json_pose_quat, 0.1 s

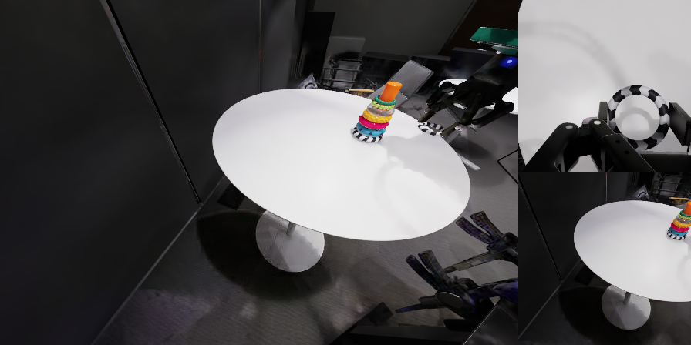R 498 -82 140, 10 49 -86, 98 -19 0, 60. Camera 348 501 364, 62 -30 -73, -43 -90 1
{"arm": {"position": [0.498, -0.082, 0.140], "rotation": [0.165, -0.744, -0.616, -0.201], "gripper": 0.060}}

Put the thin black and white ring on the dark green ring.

{"arm": {"position": [0.544, -0.091, 0.196], "rotation": [0.166, -0.744, -0.616, -0.201], "gripper": 0.042}}
